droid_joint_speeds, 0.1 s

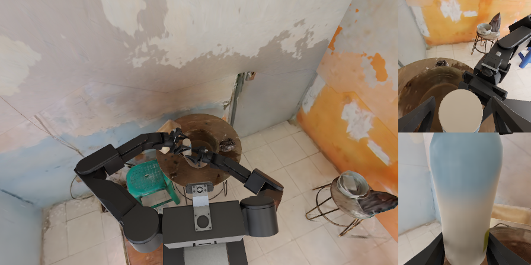R joints -30 26 53 -91 -39 19 1, 439 37 242, 42 91 0, 91 -42 0, 43. L joints 80 -43 -91 96 78 -30 -20, 438 35 349, 10 -88 -47, -99 -12 0, 64. Camera -164 7 1325, 56 -3 -83, -10 -99 -3

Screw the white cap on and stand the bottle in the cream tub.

[0.00, 0.00, 0.00, 0.00, 0.00, 0.00, 0.00, 1.00, 0.07, 0.01, -0.03, 0.12, 0.15, 0.28, -0.29, 0.34]
